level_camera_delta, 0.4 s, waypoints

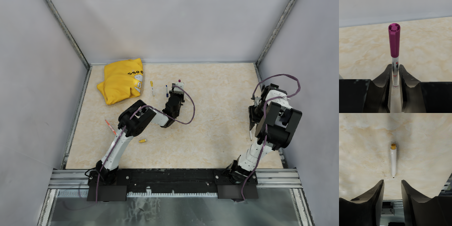R 413 905 405, -1 100 -2, 99 1 -12, 28. L 29 884 652, 17 -1 98, 98 0 -17, 9. Camera 961, -3 87 48, 100 3 0

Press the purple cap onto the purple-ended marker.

R500500500500500500499 L498505498498500501515
